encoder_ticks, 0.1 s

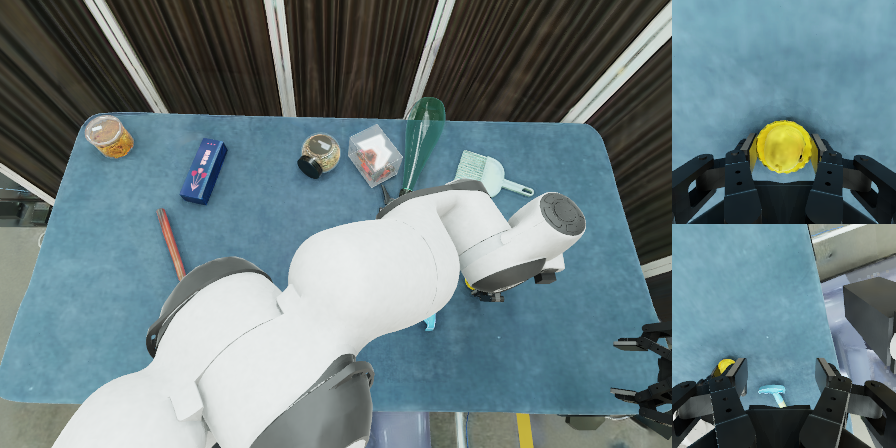R joints -21 -30 -18 -157 6 122 19, 288 -425 232, 6 25 -97, -97 24 0, 60. L joints -30 53 -25 -83 23 130 -21, 461 -291 23, -4 -1 -100, -100 -8 4, 45. Camera 240 13 813, 38 2 -93, 9 -100 2
1804,1707,1840,266,2112,3434,2266,60,1709,2651,1765,1100,2311,3523,1813,45

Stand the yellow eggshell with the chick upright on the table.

1804,1707,1840,266,2112,3434,2266,60,1699,2650,1774,1104,2336,3533,1784,5
